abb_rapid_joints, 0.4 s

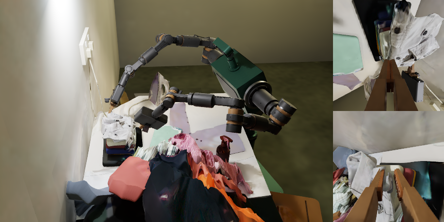R joints 40 90 109 41 35 26 -13, 762 -100 190, 59 52 -62, -5 -74 -67, 13. L joints -61 75 33 -71 -140 44 -108, 641 127 217, 34 -53 -78, 85 -19 50, 0. Camera 996 1472 1264, -28 -77 -56, -94 34 0
T_ROB_R: MoveAbsJ [40.5,90.1,109.3,41.3,35.2,25.5,-13.2], vmax, fine, tool0;
T_ROB_R: g_MoveTo 13.0;
T_ROB_L: MoveAbsJ [-61.0,74.9,32.7,-70.6,-140.2,44.0,-107.8], vmax, fine, tool0;
T_ROB_L: g_MoveTo 0.0;

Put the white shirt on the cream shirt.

T_ROB_R: g_MoveTo 0.0;
T_ROB_L: MoveAbsJ [-61.9,74.5,32.0,-70.0,-140.7,45.4,-107.8], vmax, fine, tool0;
